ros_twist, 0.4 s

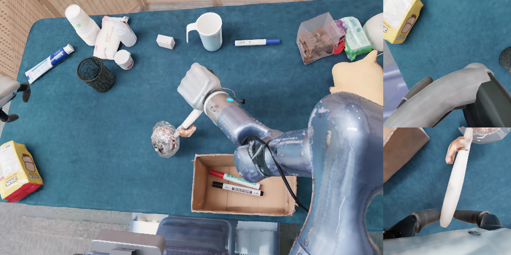R 425 -77 183, -2 -8 -100, 56 83 -8, 17, tips -11 101 111, -31 118 141, -34 76 91, -46 75 79, -60 76 58. L 363 405 239, -9 3 -100, 97 -24 -10, 38, tips 3 93 118, 20 133 139, 25 79 87, 42 76 78, 55 79 64. Camera 161 -191 859, 27 21 -94, 11 -98 -18

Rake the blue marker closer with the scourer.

right_twist: {linear: {x: 0.068, y: -0.085, z: 0.031}, angular: {x: -0.06, y: -0.14, z: -0.21}}
right_gripper: {position: 0.000}
right_thumb: {thumb_x: 0.000, thumb_y: 0.000, thumb_z: 0.000}
right_index: {index_x: 0.000, index_y: 0.000, index_z: 0.000}
right_middle: {middle_x: 0.000, middle_y: 0.000, middle_z: 0.000}
right_ring: {ring_x: 0.000, ring_y: 0.000, ring_z: 0.000}
right_little: {little_x: 0.000, little_y: 0.000, little_z: 0.000}
left_twist: {linear: {x: 0.000, y: 0.000, z: 0.000}, angular: {x: 0.00, y: 0.00, z: 0.00}}
left_gripper: {position: 0.044}
left_thumb: {thumb_x: 0.000, thumb_y: 0.000, thumb_z: 0.000}
left_index: {index_x: 0.000, index_y: 0.000, index_z: 0.000}
left_middle: {middle_x: 0.000, middle_y: 0.000, middle_z: 0.000}
left_ring: {ring_x: 0.000, ring_y: 0.000, ring_z: 0.000}
left_little: {little_x: 0.000, little_y: 0.000, little_z: 0.000}
